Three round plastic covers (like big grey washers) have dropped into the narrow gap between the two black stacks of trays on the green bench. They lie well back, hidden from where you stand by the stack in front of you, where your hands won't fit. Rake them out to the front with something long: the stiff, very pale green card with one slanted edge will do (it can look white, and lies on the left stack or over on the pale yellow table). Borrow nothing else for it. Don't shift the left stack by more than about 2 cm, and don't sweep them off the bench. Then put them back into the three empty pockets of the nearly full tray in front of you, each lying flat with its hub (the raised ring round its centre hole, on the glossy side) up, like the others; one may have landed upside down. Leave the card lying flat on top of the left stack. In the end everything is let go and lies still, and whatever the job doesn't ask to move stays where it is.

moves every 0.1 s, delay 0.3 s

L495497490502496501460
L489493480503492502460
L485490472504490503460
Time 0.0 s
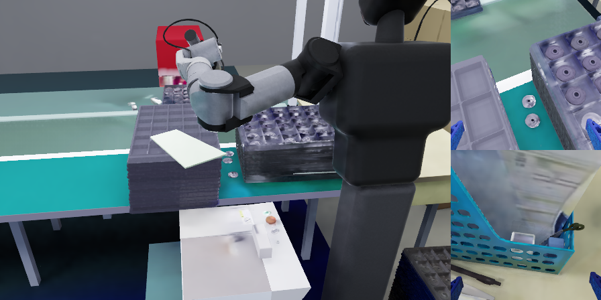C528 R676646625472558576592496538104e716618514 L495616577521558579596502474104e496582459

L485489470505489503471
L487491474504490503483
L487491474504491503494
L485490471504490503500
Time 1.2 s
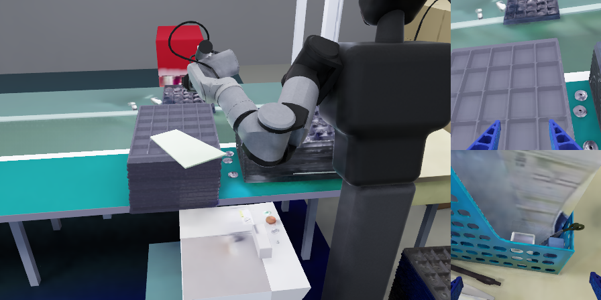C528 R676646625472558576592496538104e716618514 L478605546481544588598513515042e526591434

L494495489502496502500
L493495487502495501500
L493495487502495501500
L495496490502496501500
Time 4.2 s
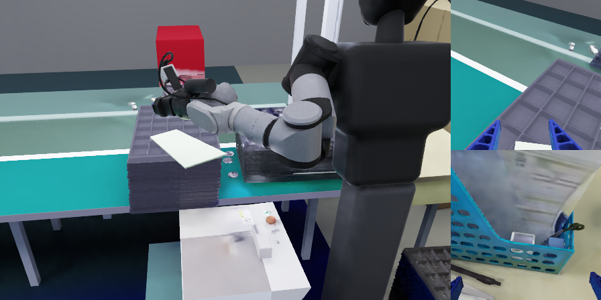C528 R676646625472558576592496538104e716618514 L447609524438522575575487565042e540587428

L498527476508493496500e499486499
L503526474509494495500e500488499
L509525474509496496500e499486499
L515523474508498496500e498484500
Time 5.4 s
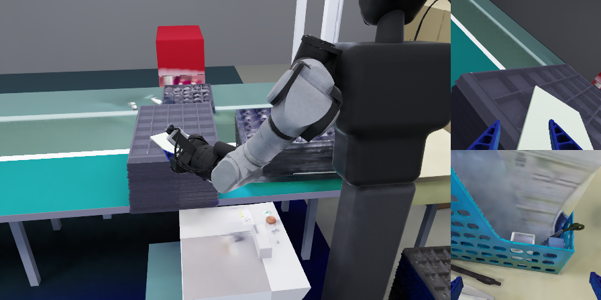C528 R676646625472558576592496538104e716618514 L460631498431507572558445560042e539569428

L534500483506504492500e500489502
L530499485505504492500e500490502
L527498488504504492500e500491502
L521498489503503494500e500493501
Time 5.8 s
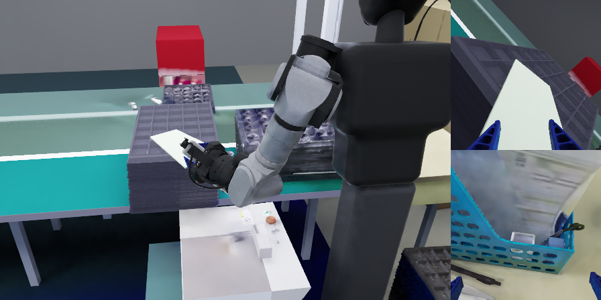C528 R676646625472558576592496538104e716618514 L475632491438505578556433549042e539564428

L515498492502502496500e500496501
L508499495501501497500e499498501
L503500498e499499500
hold
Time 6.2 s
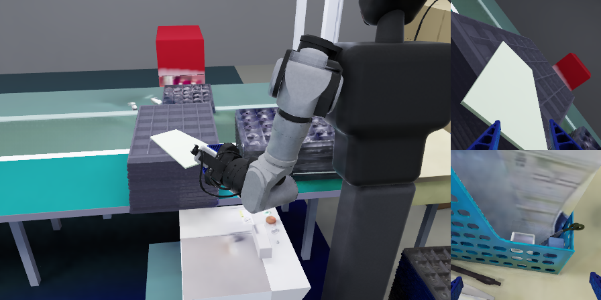C528 R676646625472558576592496538104e716618514 L485631487442506581552425542042e539561429

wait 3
L500504500504497497500
L500507502507495494500
L499510504510493492500
L499511505513491490500e519522493
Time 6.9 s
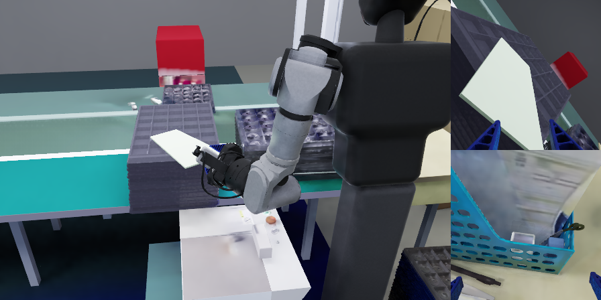C528 R676646625472558576592496538104e716618514 L487630486443506582549423541042e539561429

L500512505514491489500e523524493
L499510506513491490500
L499510506513491490500
L500511506514491489500
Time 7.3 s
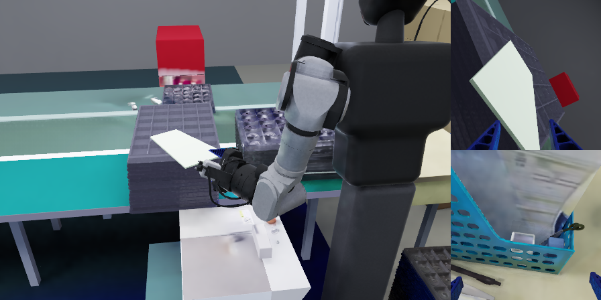C528 R676646625472558576592496538104e716618514 L487635486435503576534412533042e543568427

L500512505514491489500
L500512506514491489500e516520500
L499511506513491490500e518520500
L497510506512490490500
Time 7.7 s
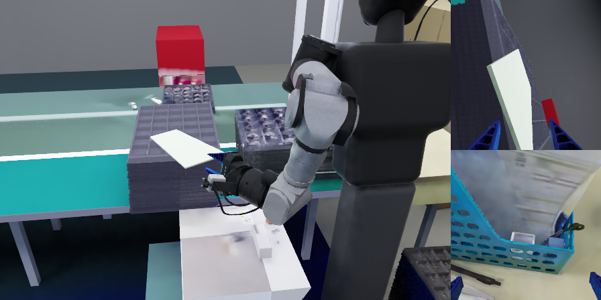C528 R676646625472558576592496538104e716618514 L486639488427500568519404521042e548575426

L492507511509488494500
L489503516505487497500
L488499517503488499500
L489497514502490500500e501518504
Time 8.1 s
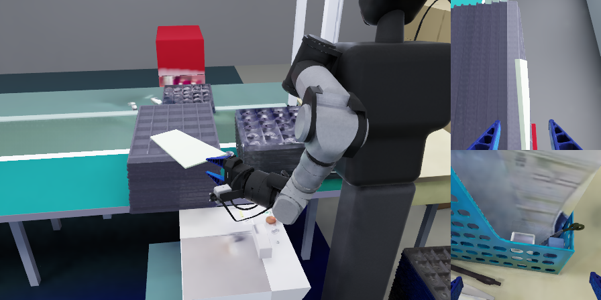C528 R676646625472558576592496538104e716618514 L485644490417501555502400504042e554583426

L491498511502492500500e493515503
L496499508501496500500
L496499506501496500500
L495500505501495500500e492509502
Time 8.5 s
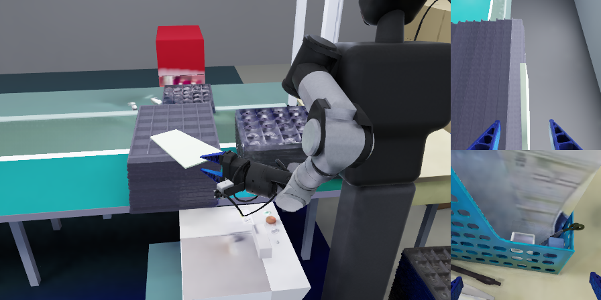C528 R676646625472558576592496538104e716618514 L481645496409500541500400501042e558591428

L496499507501496500500e487509502
L497500507500497499500
L497500505501497500500
L496499505501497500500
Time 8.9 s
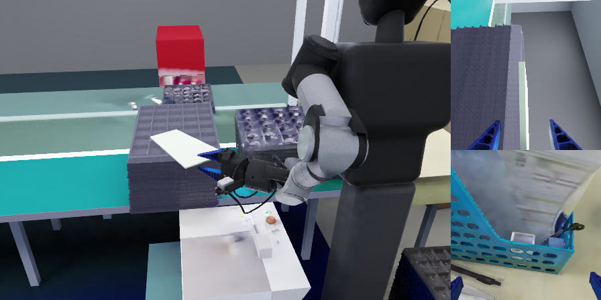C528 R676646625472558576592496538104e716618514 L479644498406500535500400500042e557595429

L496500504500496500500e490508503
L497499503e487505502
L499500503
hold
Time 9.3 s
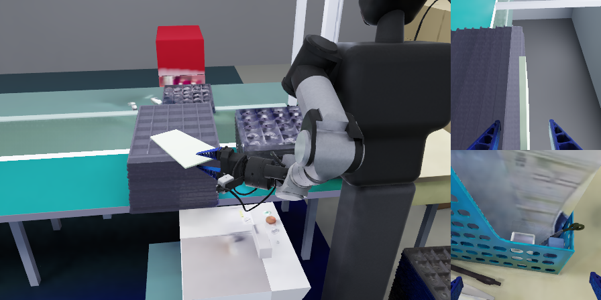C528 R676646625472558576592496538104e716618514 L478644500405500531500400501042e555598430

hold
hold
L500500500500500500460
L500500500500500500460
L500500500500500500472
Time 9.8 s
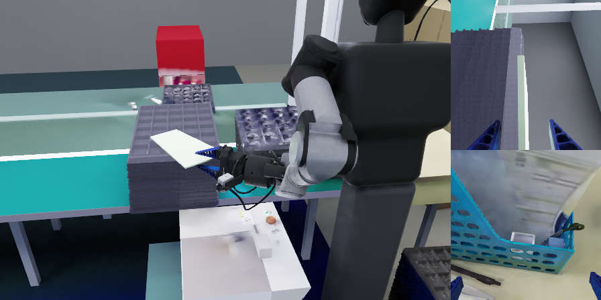C528 R676646625472558576592496538104e716618514 L477644500405500530500400500042e553599430

L500500500500500500492
hold
hold
hold
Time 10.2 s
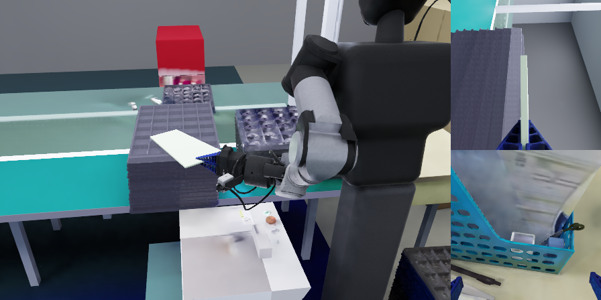C528 R676646625472558576592496538104e716618514 L477644500404500530500400500005e552599430

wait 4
L500491501
L499483502
L495477512498505502496
L491476521497510503496
L488473529496513504496
L487471533495514504496
